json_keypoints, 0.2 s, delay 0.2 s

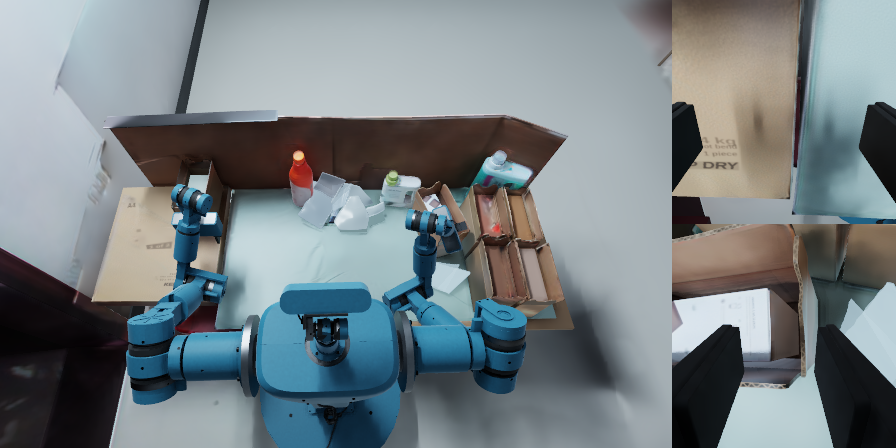R 425 -421 240, 36 -38 -85, -93 -25 -28, 31. L 461 425 158, 0 2 -100, 0 -100 -2, 72. Camera -166 -8 1396, 48 -2 -88, -3 -100 1
{"right": {"points": [381.4, -375.4, 342.6, 448.7, -414.0, 247.5, 401.2, -427.1, 233.1]}, "left": {"points": [461.6, 422.4, 277.9, 461.4, 379.2, 156.9, 461.5, 471.2, 159.0]}}

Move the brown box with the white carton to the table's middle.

{"right": {"points": [381.1, -373.3, 328.4, 446.3, -412.0, 232.1, 399.8, -424.8, 218.7]}, "left": {"points": [460.3, 421.2, 276.6, 460.1, 378.0, 155.5, 460.2, 470.0, 157.7]}}
